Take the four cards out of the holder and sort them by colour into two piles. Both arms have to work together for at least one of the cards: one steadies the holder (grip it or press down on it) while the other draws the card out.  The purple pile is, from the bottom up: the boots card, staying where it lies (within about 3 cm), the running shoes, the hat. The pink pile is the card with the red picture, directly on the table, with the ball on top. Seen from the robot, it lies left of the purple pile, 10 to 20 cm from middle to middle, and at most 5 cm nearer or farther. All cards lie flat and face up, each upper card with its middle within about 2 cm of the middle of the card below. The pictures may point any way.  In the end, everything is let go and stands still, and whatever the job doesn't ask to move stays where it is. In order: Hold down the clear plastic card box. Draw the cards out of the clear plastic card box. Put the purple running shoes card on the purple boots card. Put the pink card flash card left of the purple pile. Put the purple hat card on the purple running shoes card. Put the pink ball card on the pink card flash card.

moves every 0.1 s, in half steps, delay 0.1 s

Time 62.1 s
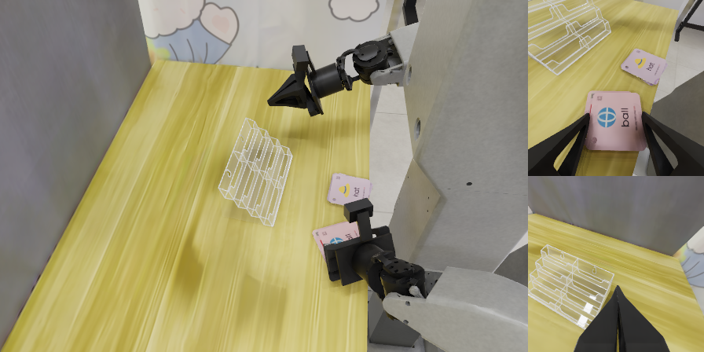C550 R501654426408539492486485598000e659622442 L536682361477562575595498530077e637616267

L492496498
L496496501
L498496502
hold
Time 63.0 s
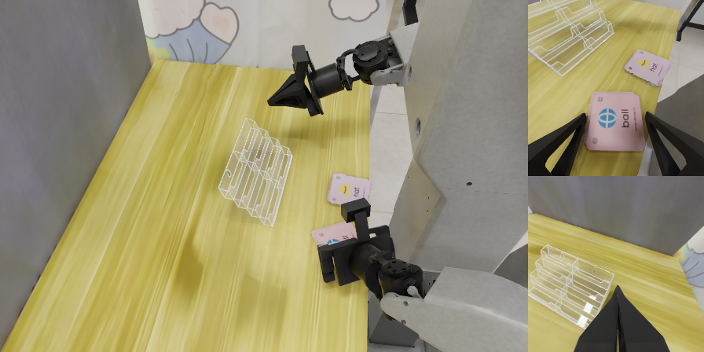C550 R501654426408539492486485598000e659622442 L534681361476562575595499531089e637616266

L508424481e502466453
L521422468e507450440
L518456471
L513490488
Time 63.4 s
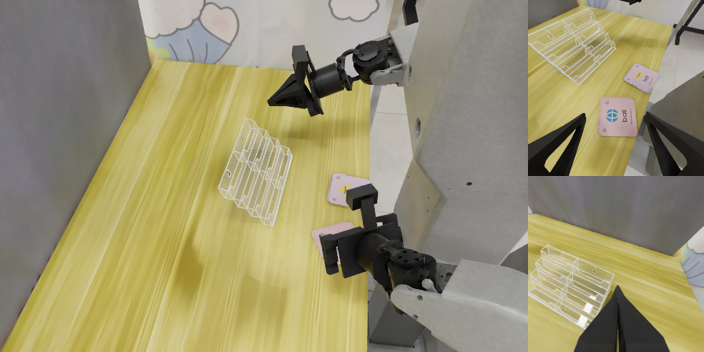C550 R501654426408539492486485598000e659622442 L534667356475561575595500531089e637611260

L511506504
L506504501
hold
hold
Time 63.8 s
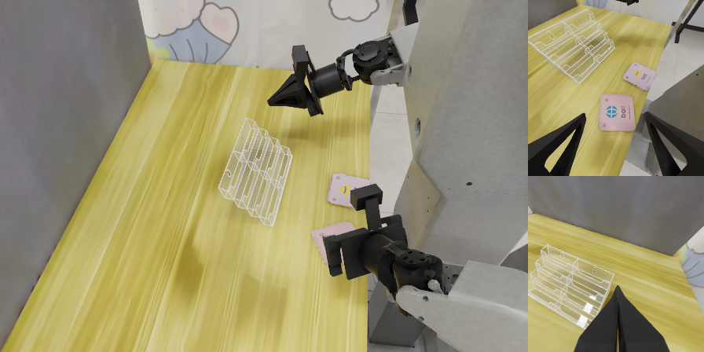C550 R501654426408539492486485598000e659622442 L535667356476562575595500531089e638609258

hold
R500498498500500500540
R500500500500500500540
R500498500500500500540
R500500500500500500540
R500500500500500500540
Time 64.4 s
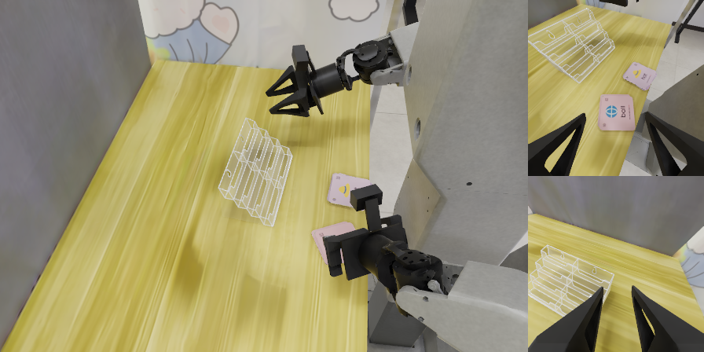C550 R501653426408539492486485598057e659622442 L535667356476562575595499531089e638609258

R500500500500500500532
R500500500500500500516
R500500500500500500505
hold
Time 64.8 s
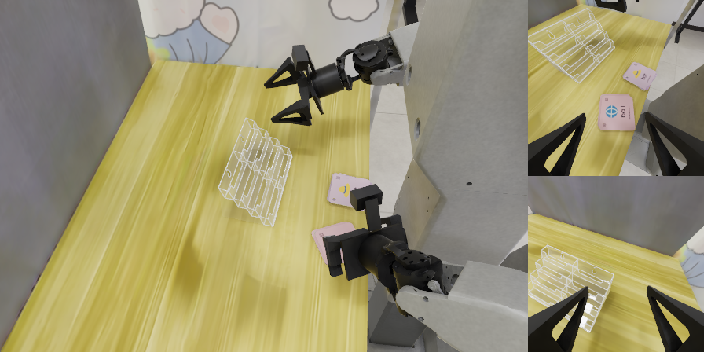C550 R501653426408539492486485598088e659622442 L535667356476562575595499531089e638609258

hold
hold
hold
hold
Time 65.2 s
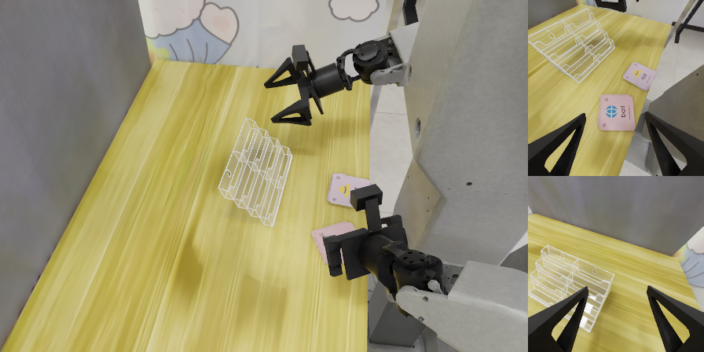C550 R501653426408539492486485598089e659622442 L535667356476562575595499531089e638609258

hold
hold
hold
hold
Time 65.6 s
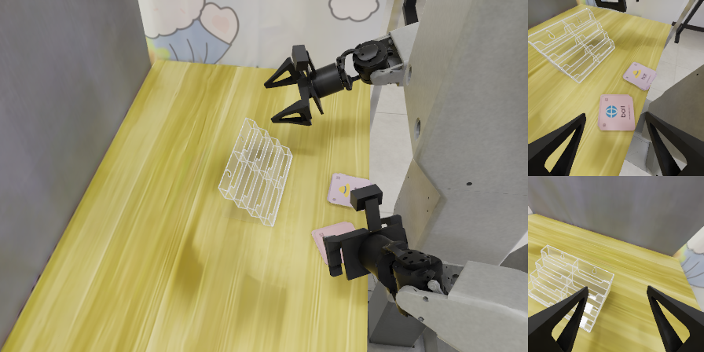C550 R501653426408539492486485598089e659622442 L535667356476562575595499531089e638609258

hold
hold
hold
hold
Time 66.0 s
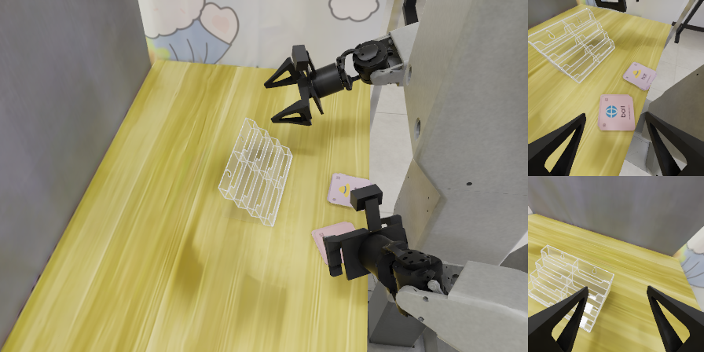C550 R501653426408539492486485598089e659622442 L535667356476562575595499531089e638609258

done
